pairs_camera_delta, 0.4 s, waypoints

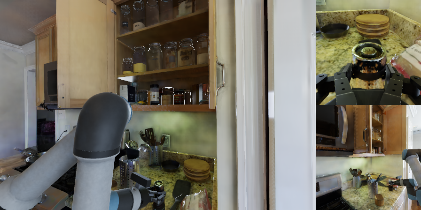R 0 408 597, 58 34 74, 78 0 -62, 51. Camera 518, -1 -100 0

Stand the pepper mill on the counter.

position x=+1 y=+3 z=+0 rotation rx=-0.1 ry=+0.5 rz=-0.5 grip=+34
